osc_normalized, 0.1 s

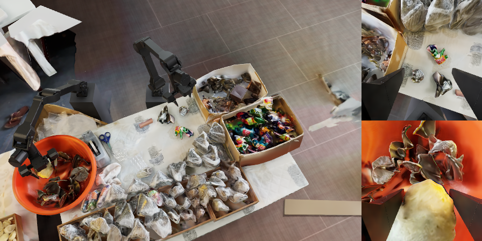R 544 -294 118, 42 22 -88, 61 -78 9, 75. L 188 387 215, 32 28 -90, 65 -76 -1, 81. Camera 1001 381 1558, -46 0 -89, 0 100 -1

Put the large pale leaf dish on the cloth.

[-0.002, -0.002, 0.008, 0.000, 0.000, 0.000, 0.17, 0.000, 0.000, 0.000, 0.000, 0.000, 0.000, -0.90]
